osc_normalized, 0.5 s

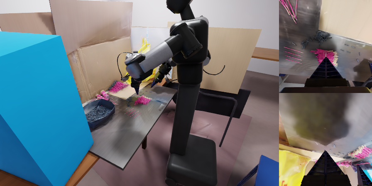R 250 -109 30, 43 17 -88, -38 93 -1, 3. L 305 95 58, 0 0 -100, 5 -100 0, 0. Camera -85 1032 645, 32 -81 -50, -93 -37 0

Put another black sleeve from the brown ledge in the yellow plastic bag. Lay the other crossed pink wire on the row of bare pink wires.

[0.023, 0.098, -0.128, 0.003, 0.006, 0.046, 0.96, -0.061, -0.056, -0.122, 0.005, -0.003, 0.019, 1.00]
